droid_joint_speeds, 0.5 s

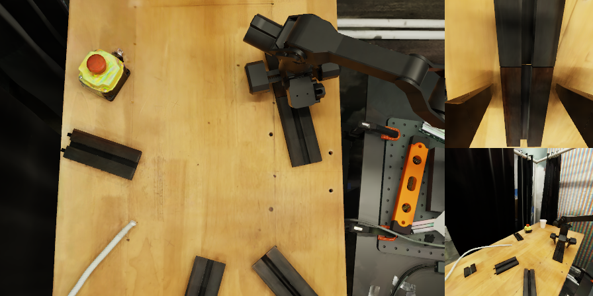R joints -20 129 109 -70 0 -131, 413 -155 16, 0 -1 -100, 94 35 0, 86. Camera 501 217 1124, 3 -18 -98, -99 -14 0

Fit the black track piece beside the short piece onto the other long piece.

[0.00, -0.08, 0.10, -0.19, 0.00, 0.03, 0.00]
